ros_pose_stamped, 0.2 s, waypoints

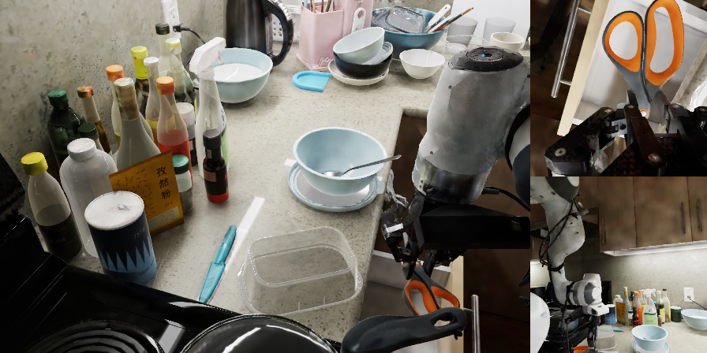R 407 141 54, 1 1 -100, 84 54 1, 25. Camera 364 658 593, 41 -68 -61, -85 -52 0
pose: {position: {x: 0.4071, y: 0.1411, z: 0.0545}, orientation: {x: 0.478, y: 0.879, z: 0.007, w: 0.002}}
gripper: {position: 0.0246}

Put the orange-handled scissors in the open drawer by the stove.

pose: {position: {x: 0.4072, y: 0.1471, z: 0.0476}, orientation: {x: 0.484, y: 0.875, z: 0.001, w: 0.001}}
gripper: {position: 0.0002}
